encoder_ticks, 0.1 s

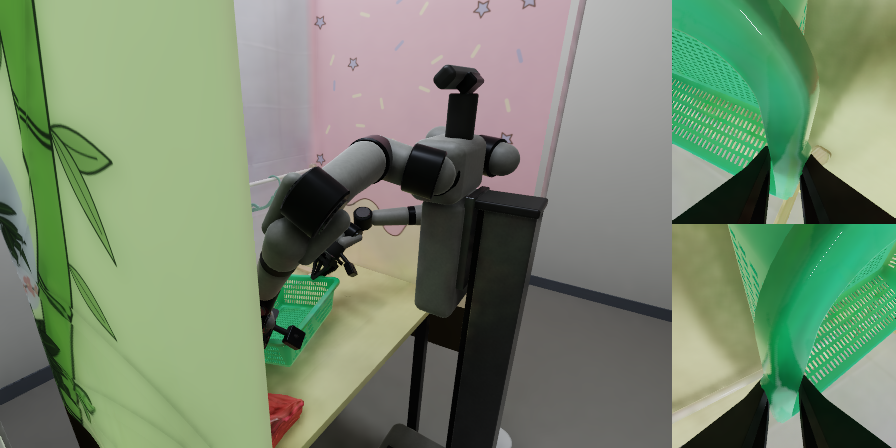R joints -5 37 -32 -112 -91 -43 -29, 406 2 130, 30 58 -76, -10 81 58, 18. L joints -13 91 -51 -112 -73 -10 -1, 324 328 122, 46 -28 -84, -29 85 -44, 18. Camera -285 817 703, 56 -75 -34, -80 -60 0
1993,2473,1684,770,1009,1554,1714,18,1901,3078,1464,769,1222,1936,2036,18

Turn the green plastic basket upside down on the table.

1975,2507,1716,773,1236,1555,1646,12,1860,3077,1511,809,1344,1770,2076,11
